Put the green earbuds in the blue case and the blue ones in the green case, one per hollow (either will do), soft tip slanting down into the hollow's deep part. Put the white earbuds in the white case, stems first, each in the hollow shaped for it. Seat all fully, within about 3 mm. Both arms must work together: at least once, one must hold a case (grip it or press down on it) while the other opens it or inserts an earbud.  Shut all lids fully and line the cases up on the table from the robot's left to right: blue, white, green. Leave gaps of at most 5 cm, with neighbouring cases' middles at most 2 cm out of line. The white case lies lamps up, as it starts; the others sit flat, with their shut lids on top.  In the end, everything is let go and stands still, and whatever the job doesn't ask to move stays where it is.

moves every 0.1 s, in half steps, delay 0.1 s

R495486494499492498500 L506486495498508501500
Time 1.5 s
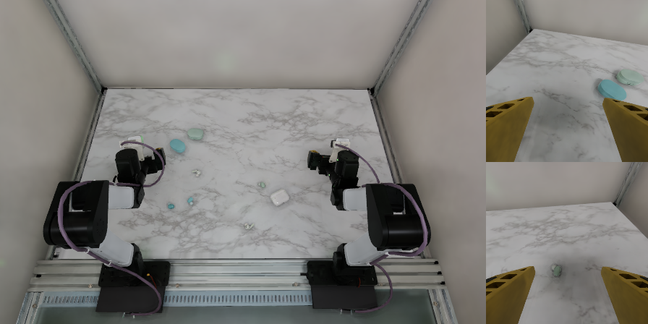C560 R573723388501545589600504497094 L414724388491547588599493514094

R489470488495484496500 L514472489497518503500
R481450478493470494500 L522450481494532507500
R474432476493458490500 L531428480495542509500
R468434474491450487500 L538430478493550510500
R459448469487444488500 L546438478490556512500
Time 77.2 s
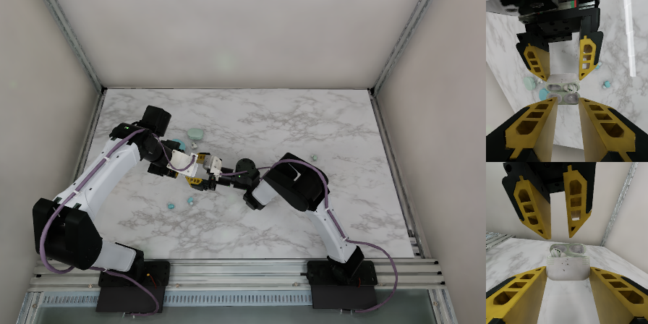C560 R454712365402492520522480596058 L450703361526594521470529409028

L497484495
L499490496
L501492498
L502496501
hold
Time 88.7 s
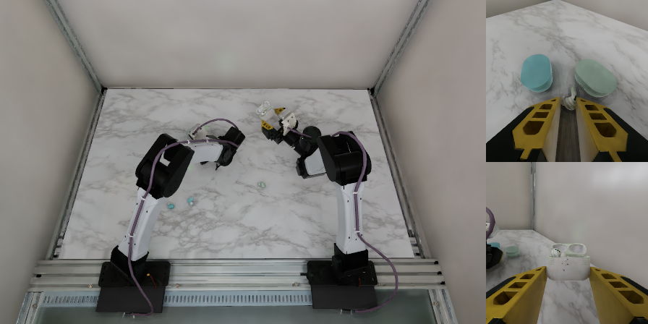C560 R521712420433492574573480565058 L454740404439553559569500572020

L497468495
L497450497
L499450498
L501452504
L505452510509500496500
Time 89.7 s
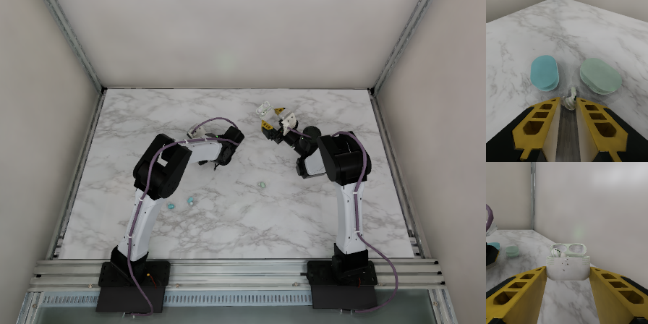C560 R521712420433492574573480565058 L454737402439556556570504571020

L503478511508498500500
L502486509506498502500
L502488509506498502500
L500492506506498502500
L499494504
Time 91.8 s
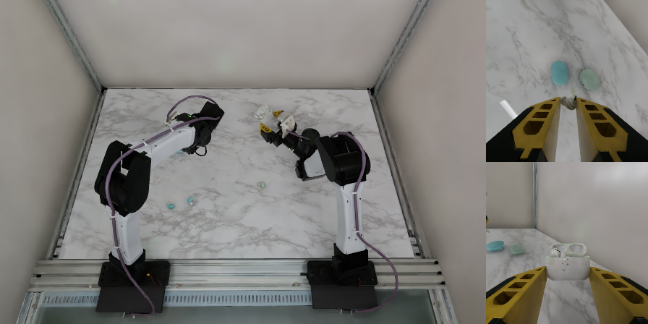C560 R518714416431494572571481567058 L451718395465581548564483575020

R413478435505476504490 L513506441470504460500
R418472437507478504490 L513504441470504460500
R420468437507478504490 L512502443472504461500
R419466435507476504490 L512498443472504459500
R419464435507476504490 L515496442472506459500
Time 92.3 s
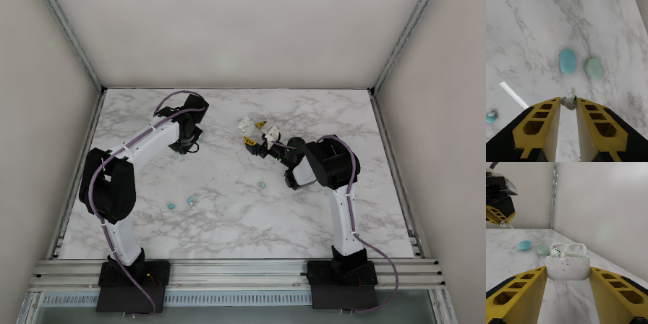C560 R504716406422495563563482576058 L450714390481590539559479578020

R421462435507478504490 L515496442472506459500
R419460435507476504490 L517494442472506459500
R420458433509476505490 L519494441472508459500
R421456435509478505490 L521492444474508459500
R421456433508478507490 L523486444475510457500
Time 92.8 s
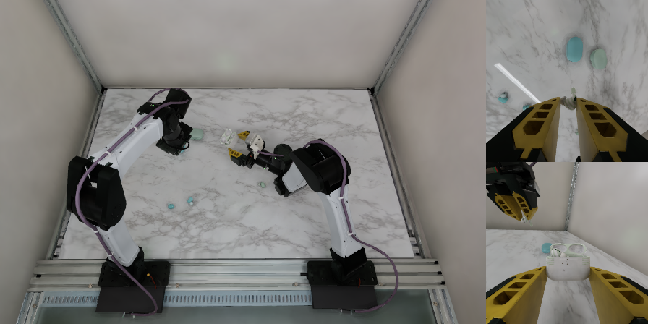C560 R488717393414496551550482584058 L448709383501596528552475582020

R420456433508478507490 L523484444477510456500
R423456436508478507490 L524482447477510456500
R422458438508478507490 L524478447478510454500
R420458439508480507490 L526478445476510453500
R422458446507480506490 L528476448478510454500
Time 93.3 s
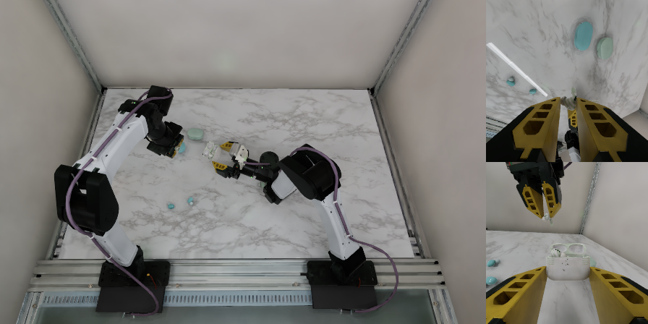C560 R474717381408496538538482591058 L447705377519596520545474585020

R421460448507480506490 L530472448479510452500
R428466454505482506490 L529466450483510451500
R440476462501486502490 L529466456486510456500
R445484465500488500490 L531468459487510459500
R452492471498488499490 L532472461488512461500
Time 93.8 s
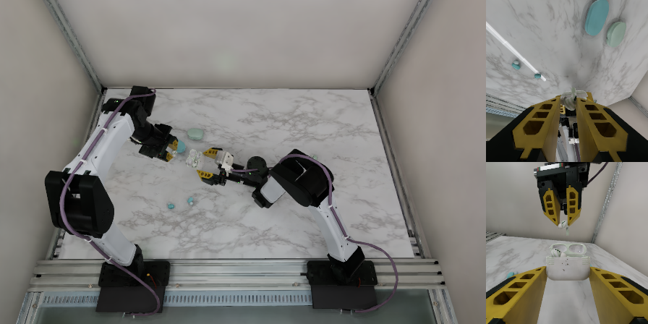C560 R463713371404491528529479594058 L446701372535593512540474588020

R455494476498490499490 L530474467490510464500
R464498481497492497490 L529476473492510469500
R468504482495492496490 L532486476494508471500
R469508485495494494490 L533492478493508473500
R469506485497494497490 L533498480493508473500
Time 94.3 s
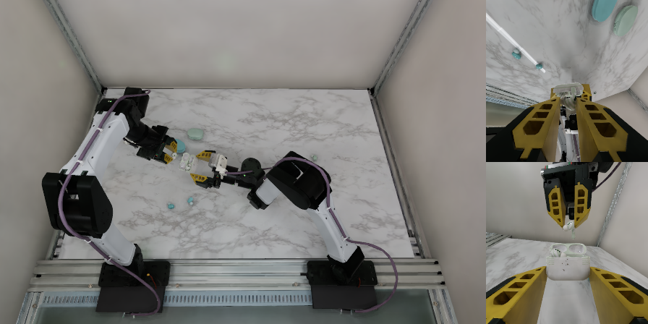C560 R458711367403490523524479595058 L447699369545589506538474589020

R472506488497494497490 L532506482495508476500
R476506489497496497490 L532512484494506477500
R481506492497496497490 L531516486495506480500
R481506494497496497490 L529508492499506481500
R481506494497496497490 L528504496501506482500
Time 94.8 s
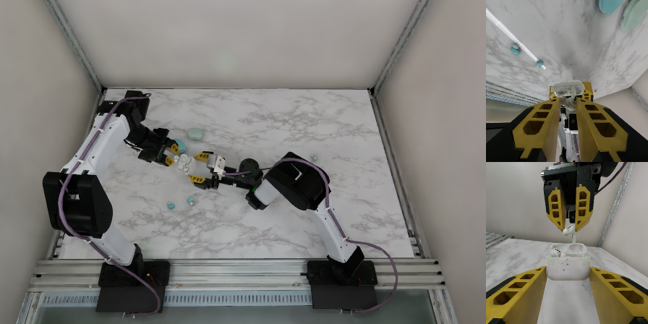C560 R457711366403490522523479595058 L448701367548588504537476590020

R481504494 L528500496501506482500
R483500493 L528498496501506482500
R488498492 L527498493499506481500
R493496496 L527498493499504481500
L524498495501504484500
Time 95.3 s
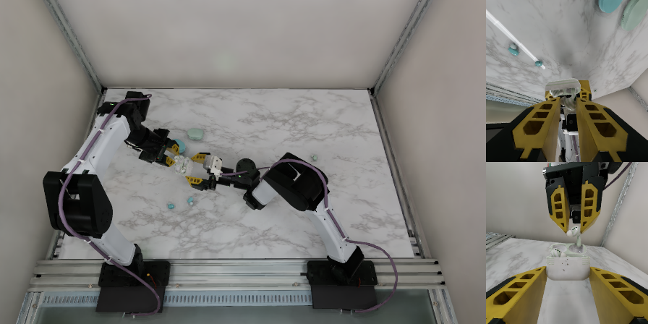C560 R454712365402491520521480596058 L449702367550587504537475589020

R503502503 L520494497502504486500
R503500503 L515492500503504490500
R503500503 L508492500502502494500
R503500503 L504496499
R503500503
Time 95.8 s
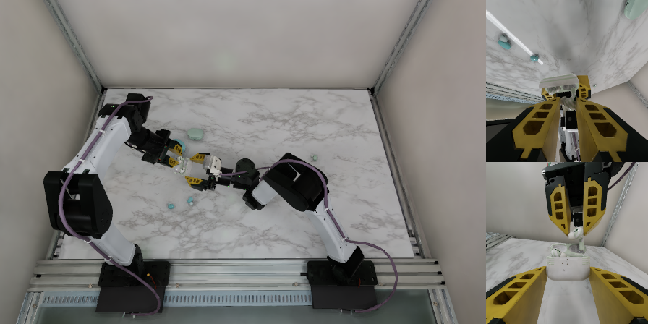C560 R454712365402492520521480596058 L451701367555583503537472589020

R503500503
R503500503
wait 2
L501502498498498499500
hold
L501504498496496499500
L501504498494496498500
L502504499495494496500
L502504499493494496500
L502506499493494496500
L500504500494494498500
L500506500494494498500
